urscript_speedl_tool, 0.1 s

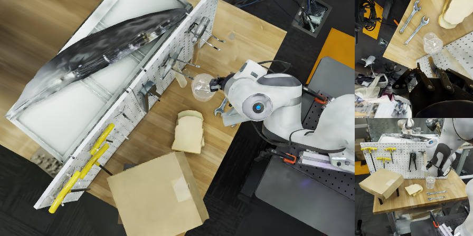R 157 1187 323, -11 89 45, -97 -1 -22, 42. Camera 1410, 0 99 16, 100 0 0

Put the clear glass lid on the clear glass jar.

speedl(in_tool([-0.002, -0.046, -0.036, -0.01, 0.03, 0.01]), a=5)
rq_move(134)
